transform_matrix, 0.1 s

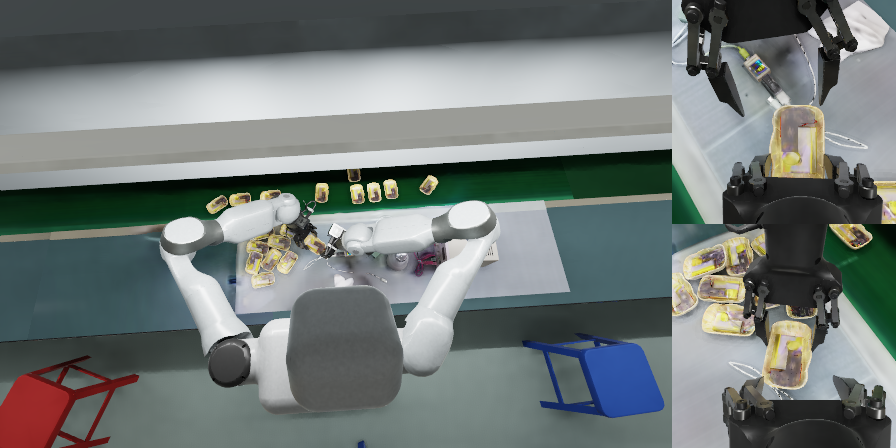R 392 6 114, 20 40 -89, 88 -47 -2, 80. L 409 58 81, -19 -26 -94, -81 59 0, 60. Camera 53 -32 1374, 32 -1 -95, -6 -100 -1
right matrix: 0.427 0.882 0.199 0.392 0.785 -0.470 0.404 0.006 0.449 -0.016 -0.893 0.114; gripper: 0.080
left matrix: -0.557 -0.807 -0.195 0.409 -0.762 0.591 -0.265 0.058 0.329 0.001 -0.944 0.081; gripper: 0.060

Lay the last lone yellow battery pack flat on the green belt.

right matrix: 0.394 0.899 0.193 0.392 0.808 -0.438 0.394 0.009 0.439 0.000 -0.899 0.108; gripper: 0.081
left matrix: -0.449 -0.878 -0.165 0.411 -0.823 0.479 -0.307 0.051 0.348 -0.002 -0.937 0.086; gripper: 0.040
